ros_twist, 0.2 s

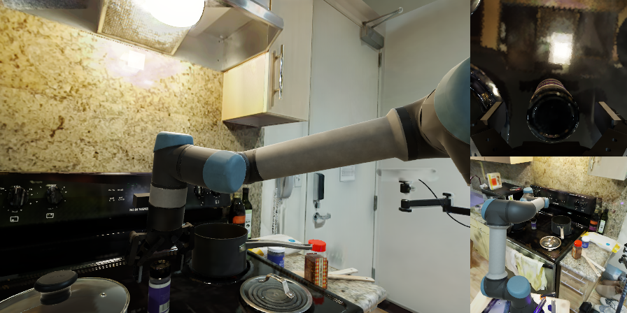R 575 410 151, 14 1 -99, 9 -100 0, 85. Camera 61 598 400, 80 -59 2, -59 -80 4

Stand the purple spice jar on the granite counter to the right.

twist: {linear: {x: 0.000, y: -0.001, z: 0.004}, angular: {x: 0.00, y: 0.00, z: 0.00}}
gripper: {position: 0.085}
